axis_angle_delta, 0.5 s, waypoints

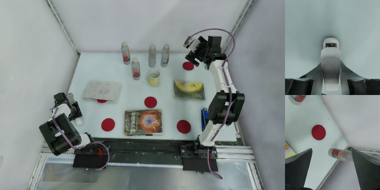R 523 -303 256, 80 29 -53, 60 -53 60, 87. L 192 437 20, 34 18 -92, 45 -89 -1, 30. Camera -175 -24 950, 50 5 -86, 4 -100 -3

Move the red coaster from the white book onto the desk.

right gripper: 8.7
left position: 0.6 0.0 -0.1; rotation: 0.11 -0.94 -0.33 1.9; gripper: 5.8
